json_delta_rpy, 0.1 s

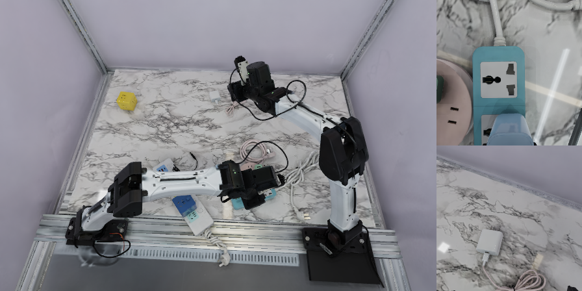R 519 -68 176, 72 43 -54, 48 -88 -5, 71. L 127 -140 79, 15 -38 -91, -94 -35 -1, 26. Camera -114 -29 872, 47 3 -88, 4 -100 -1

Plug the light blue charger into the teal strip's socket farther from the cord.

{"left": {"position": {"x": -0.4, "y": 1.5, "z": -2.4}, "rotation": {"roll": 0.3, "pitch": 0.1, "yaw": 0.0}, "grip": 0.00}}
